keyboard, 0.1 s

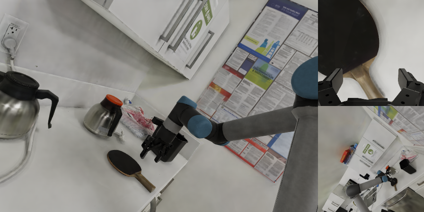R 176 342 793, 0 100 0, 85 0 52, 74. Camera 430, 11 16 98, 84 -55 0

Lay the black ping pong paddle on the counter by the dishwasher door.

> d3 f1 s6 q7
